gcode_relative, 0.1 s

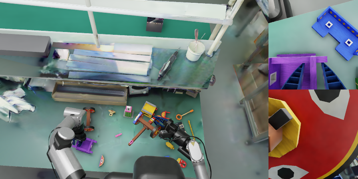R 437 -84 202, 61 76 -21, 59 -27 76, 20. L 273 426 58, -49 11 -87, 23 97 -1, 35. Camera 57 56 1356, 45 1 -89, 6 -100 2

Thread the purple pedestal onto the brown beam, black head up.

T1 G91 G1 X0.0 Y0.0 Z0.0 A0.0 B0.0 C0.0 S6.6
T2 G91 G1 X0.0 Y0.0 Z0.0 A0.0 B0.0 C0.0 S30.5
